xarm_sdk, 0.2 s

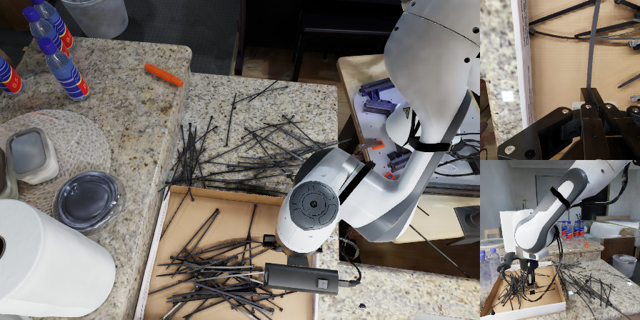R 460 340 61, -2 -2 -100, 97 -22 -1, 3. Camera 586 486 841, -5 -45 -89, -99 12 -1
arm.set_servo_cartesian([459.8, 340.1, 60.7, -179.4, 1.4, 77.0])
arm.set_gripper_position(29)

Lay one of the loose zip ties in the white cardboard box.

arm.set_servo_cartesian([468.9, 344.0, 35.6, -179.6, 0.1, 76.7])
arm.set_gripper_position(0)
